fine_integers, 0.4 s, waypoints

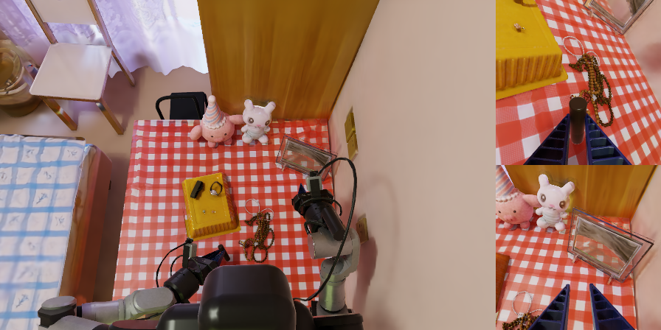R 446 -226 250, 82 11 -57, 14 -99 1, 24. L 267 63 92, 64 -59 -49, -30 -78 54, 18. Camera 79 -30 1334, 38 -1 -93, -4 -100 -1
44586,-22568,25014,-27220,-2048,-14329,2403,26668,6326,9193,22622,-769,9982,1814

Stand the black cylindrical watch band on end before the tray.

44592,-22558,25034,-27226,-2042,-14314,2364,27865,7704,7728,21501,-5178,13781,0
